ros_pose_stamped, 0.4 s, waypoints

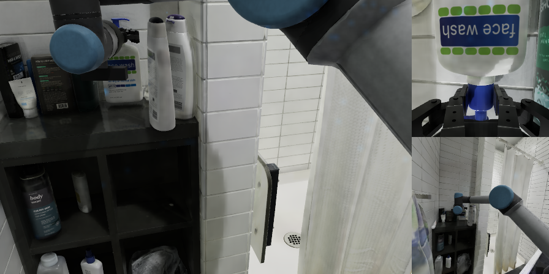R 814 311 466, 91 -40 -6, 40 91 0, 28. Camera -4 467 585, 81 -39 -44, -43 -90 0
pose: {position: {x: 0.8139, y: 0.3113, z: 0.4661}, orientation: {x: 0.150, y: 0.711, z: -0.142, w: 0.672}}
gripper: {position: 0.0284}

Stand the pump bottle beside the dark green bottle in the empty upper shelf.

pose: {position: {x: 0.6794, y: 0.3613, z: 0.4733}, orientation: {x: 0.051, y: 0.724, z: -0.047, w: 0.686}}
gripper: {position: 0.0001}
